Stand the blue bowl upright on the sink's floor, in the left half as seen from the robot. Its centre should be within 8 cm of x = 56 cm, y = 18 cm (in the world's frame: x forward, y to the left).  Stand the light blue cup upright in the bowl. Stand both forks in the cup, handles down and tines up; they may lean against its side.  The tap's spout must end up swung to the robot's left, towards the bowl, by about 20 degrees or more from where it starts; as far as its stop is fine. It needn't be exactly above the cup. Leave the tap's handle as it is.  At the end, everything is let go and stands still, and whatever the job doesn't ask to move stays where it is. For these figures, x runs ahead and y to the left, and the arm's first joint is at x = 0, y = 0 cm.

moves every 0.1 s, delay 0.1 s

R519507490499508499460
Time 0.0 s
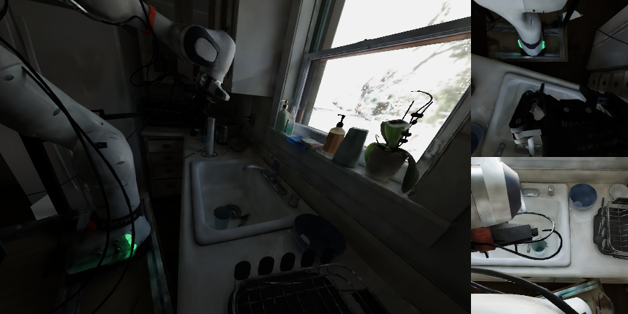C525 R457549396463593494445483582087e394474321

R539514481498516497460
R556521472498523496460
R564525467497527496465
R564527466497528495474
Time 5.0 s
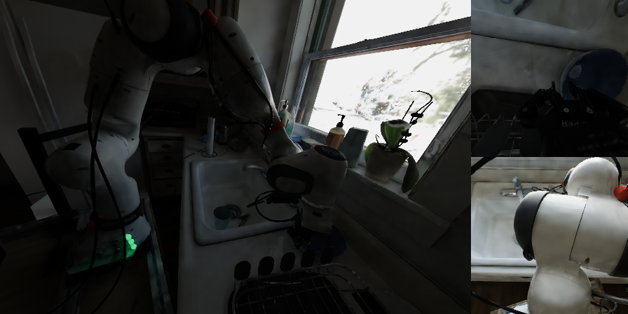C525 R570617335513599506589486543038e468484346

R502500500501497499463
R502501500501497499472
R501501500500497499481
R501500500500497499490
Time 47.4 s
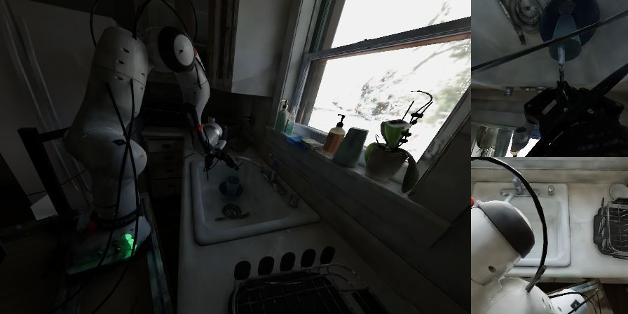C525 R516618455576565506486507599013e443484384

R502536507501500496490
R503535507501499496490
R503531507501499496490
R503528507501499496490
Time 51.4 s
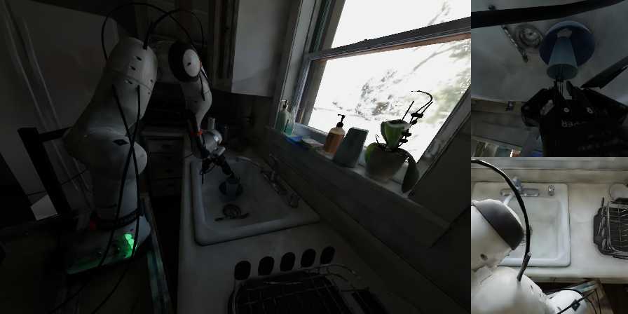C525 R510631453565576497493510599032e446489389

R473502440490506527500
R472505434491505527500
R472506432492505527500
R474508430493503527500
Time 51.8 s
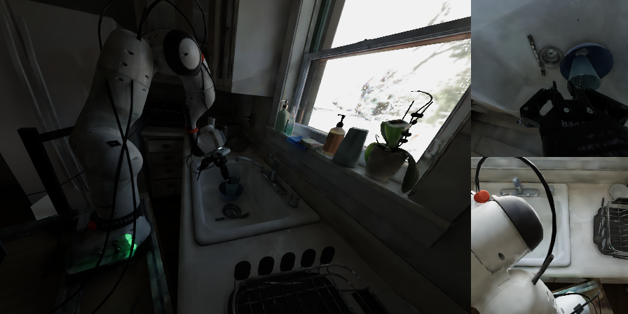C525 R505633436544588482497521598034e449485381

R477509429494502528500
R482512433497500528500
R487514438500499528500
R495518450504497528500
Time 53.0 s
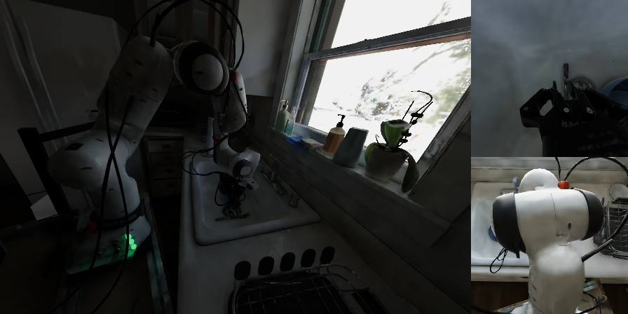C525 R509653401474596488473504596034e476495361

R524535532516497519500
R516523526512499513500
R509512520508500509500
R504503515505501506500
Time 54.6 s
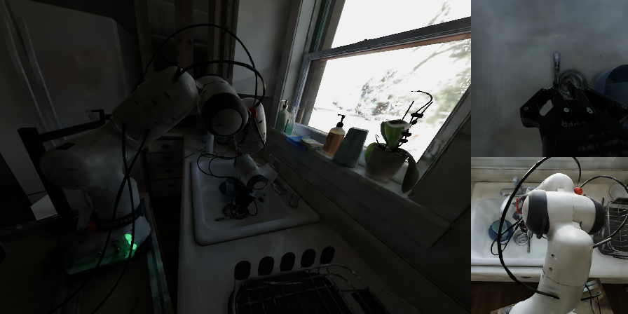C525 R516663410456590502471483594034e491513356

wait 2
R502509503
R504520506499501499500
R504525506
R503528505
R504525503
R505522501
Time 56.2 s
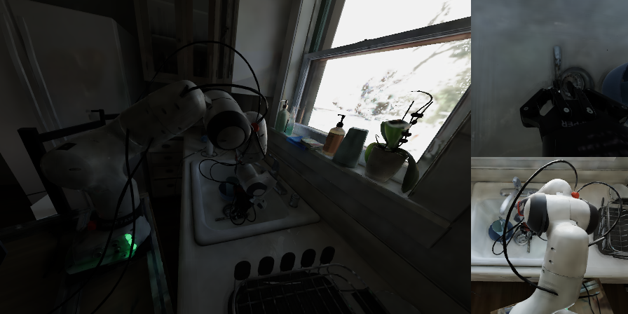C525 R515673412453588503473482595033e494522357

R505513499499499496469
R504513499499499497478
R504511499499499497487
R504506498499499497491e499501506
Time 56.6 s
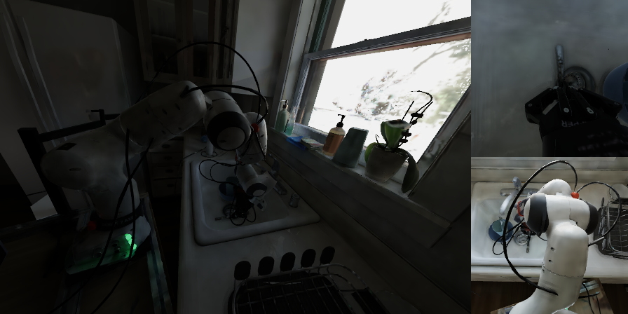C525 R516674412454589503473482595009e494522358

R503495497499499497491
R501484496499499497491
R501469496499499497491
R500455496499499497491
R497459495
R493467494
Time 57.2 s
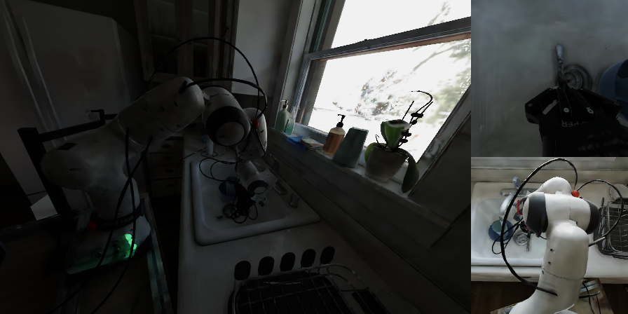C525 R518669413456590503472483594009e493519358

R490479492
R489487492
R489491493
R490491494
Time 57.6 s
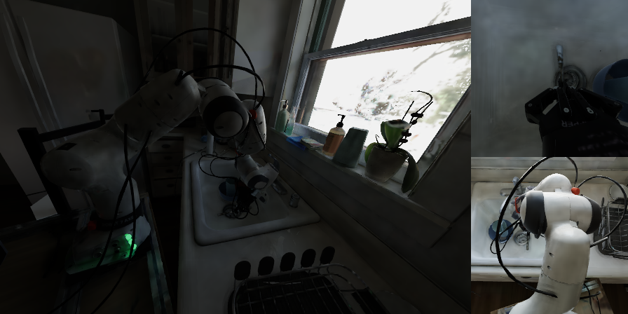C525 R518664413457590503471483594009e491514357

R493491494
R496491496
R498494498
R499497500
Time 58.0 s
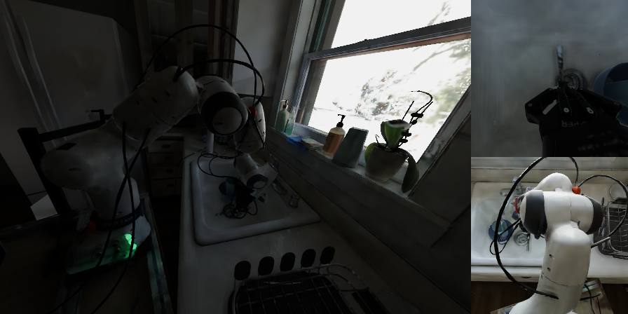C525 R516663411456590502472484595009e490512357

hold
R500501502
R501502502
R501502501
R501502501
R501502501
R501502501
R501502501
R501502501
R501502501
R501502501
R501502502
R501502502
R502501501
R502501501
R502501501
hold
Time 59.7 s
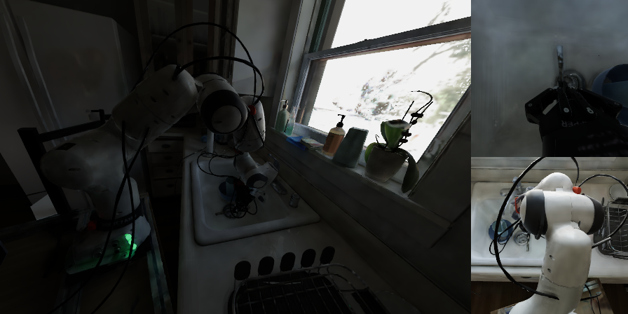C525 R516662411456590502472484595009e490511357

hold
hold
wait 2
R497478489496499494491
R493457479493498487491
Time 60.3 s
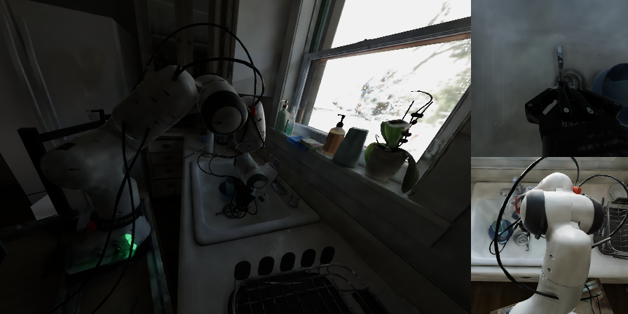C525 R516662411456590503472484595009e489510357

R485439474490497480491
R476426471487495475491
R466426480486493472491
R461431489487492470491
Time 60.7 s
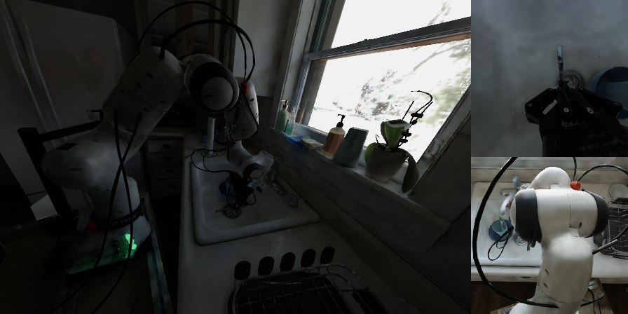C525 R516652408466594497470492595009e482500357

R460441504489493469491
R462449516491494469491
R470454531494495469491
R478458542497496469491
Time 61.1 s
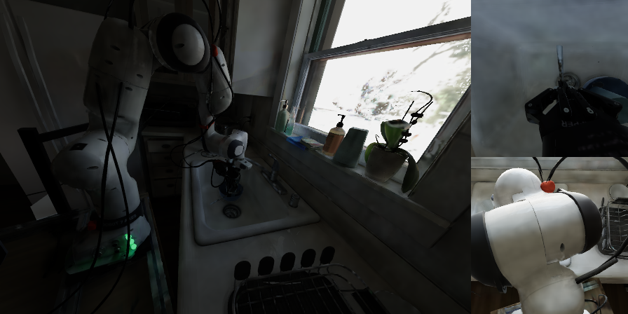C525 R504634412497598482465516592009e459482363

R490459552501498469491
R499461557504500470491
R510461558506501471491
R520460558507502472491
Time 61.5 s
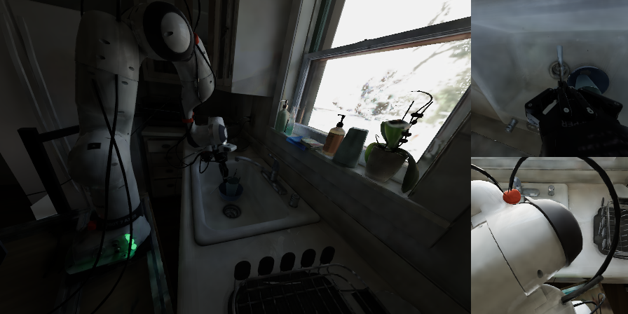C525 R499623429527595482471526592009e447477367

R528461555509503473491
R533464553510503474491
R534471546512502476491
R533477542513502478491
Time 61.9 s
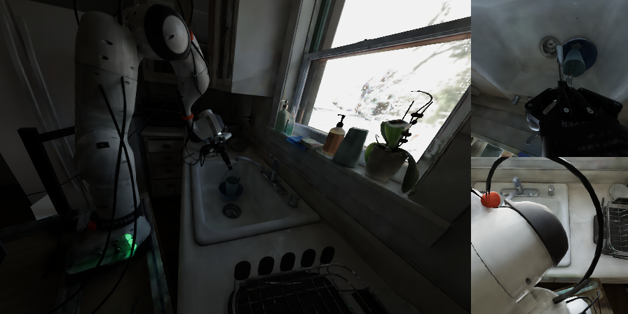C525 R505613444549587489480523595009e443477370

R530489533515500479491
R526497526516499480491
R515515516513497485491
R505529509510496490491
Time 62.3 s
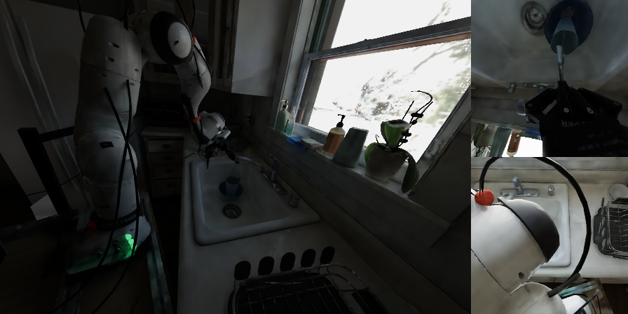C525 R516606456569572502487510599009e445479374

R497539506506496495491
R494544505503497498491
R493543505501497499491e509520527
R494541506500497499491e507521527
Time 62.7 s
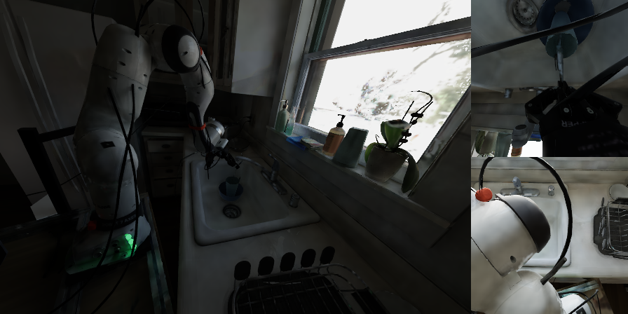C525 R517615456573568508487503599009e448483378

R494539506499497499491
R494538506499497499491
R495534505499497499491
R496530504499496499491
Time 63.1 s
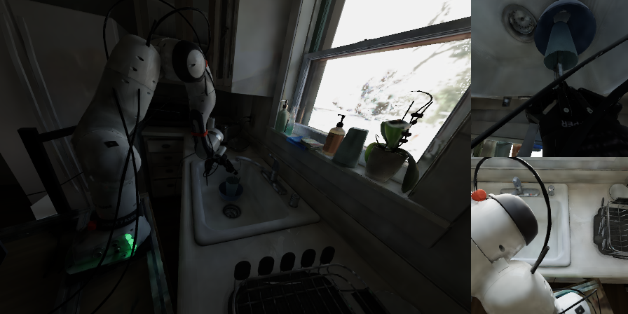C525 R515628457573568508487502599009e451489386

R496527504499496499491
R496526503499496499491
R496525503499497499491
R495526503498497499491
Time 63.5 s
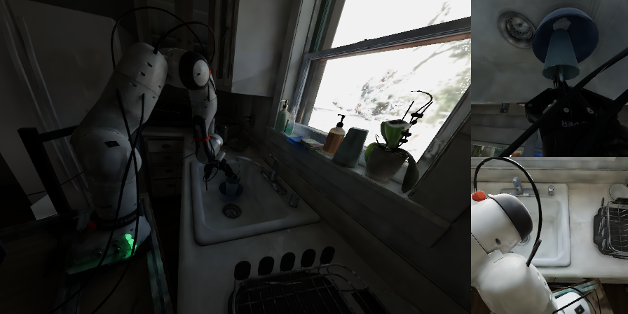C525 R515635457573568508487502599009e453493389

R495519503498497499491
R496512503499496499491
R497506503499496499491
R497503502499496500491
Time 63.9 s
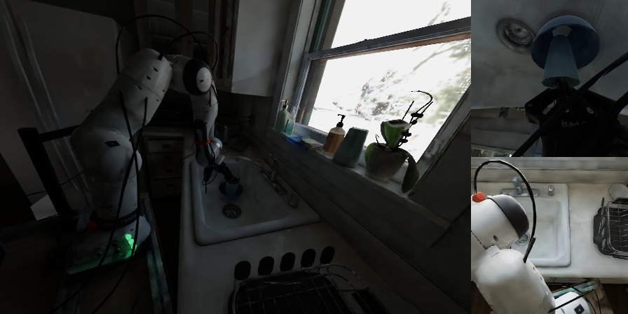C525 R514641457573567508488502599009e455497393

R497502501499496500491
R496502500499496500491
R496502500499497500491
R495502499
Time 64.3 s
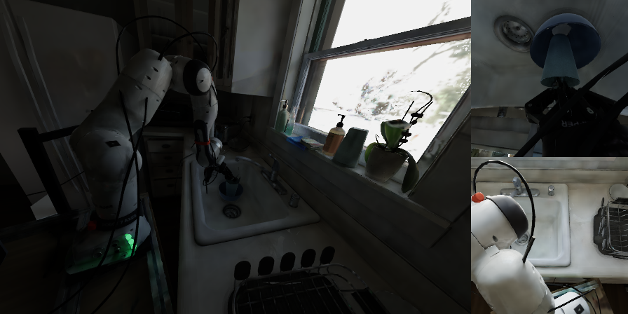C525 R515641458574567509486503599009e455497393

R495502499
R497501498
R498501497
R499500497
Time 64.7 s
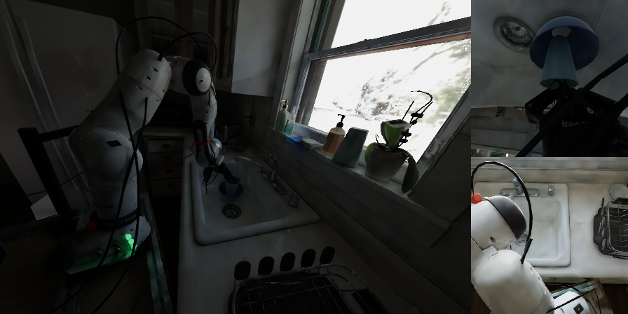C525 R514641458574567509484504599009e454498394

R499499498
hold
hold
R500498500
R500498500
R500498500
R500498500
R500498500
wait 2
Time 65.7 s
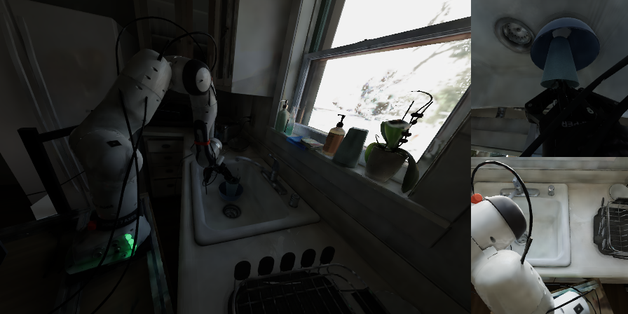C525 R514641458574567509484503599009e454498394

hold
hold
hold
R499499499500500500519
R499497499500500500519
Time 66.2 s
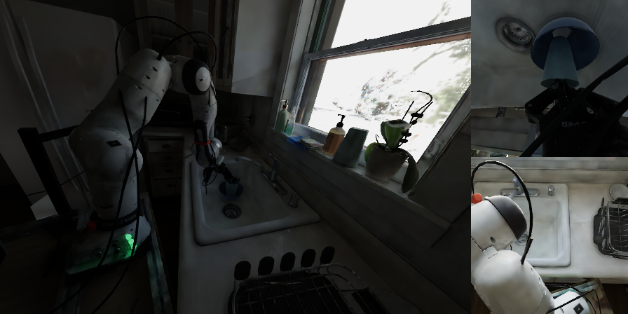C525 R514641458574567509484503599009e454497393

R499496500500500500519
R499496500500500500510
R495488499
R491480498
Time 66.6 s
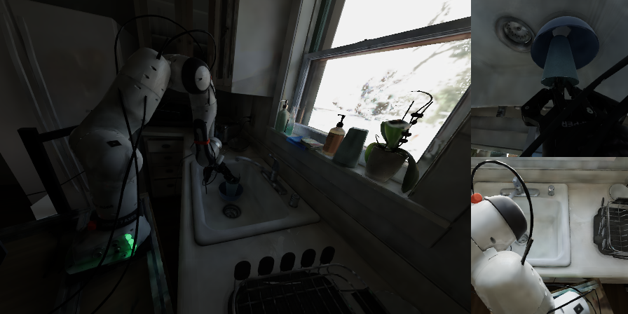C525 R514640458574567510484503599028e453496393

R486468497499500502500
R483459496498500504500
R479453494497499507540
R477450492496499510540
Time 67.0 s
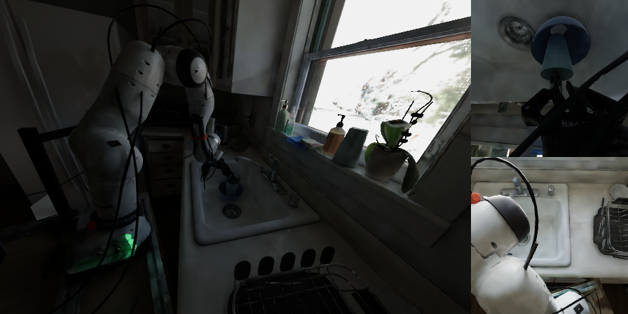C525 R511634458573568511484502599028e451492390

R478456491496500510539
R480464491497501509531
R486479493497501506522
R491491494497501504514
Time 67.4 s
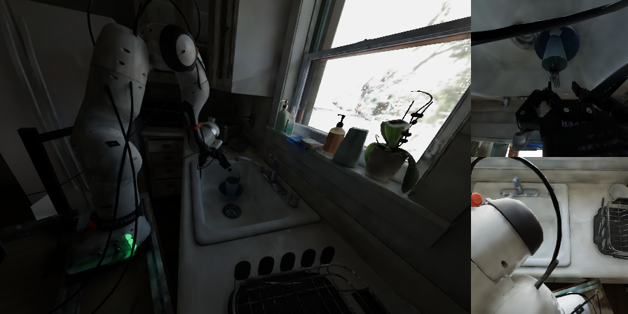C525 R504619458566574510484502599060e445482380

R495500495497500503505
R498504496498500502500
R499504498
R500503499
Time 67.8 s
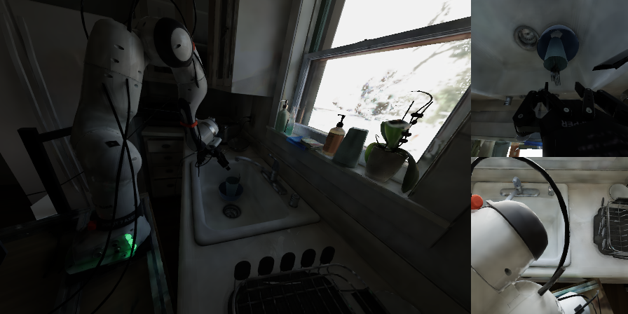C525 R502617456565575509484502599070e443480377

hold
hold
hold
R501501502
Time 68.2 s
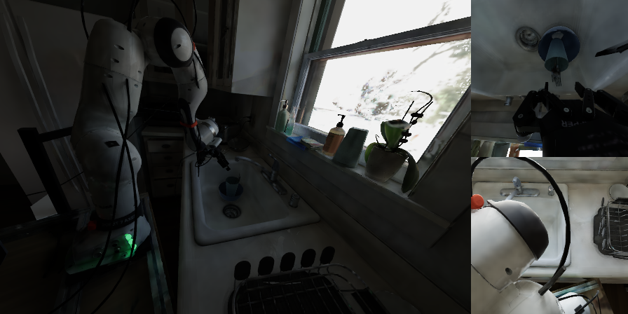C525 R502617456564576508484503599070e443480377

R501501502
R501501502
R501501502
R501501502
R501501502
R501501502
R501501502
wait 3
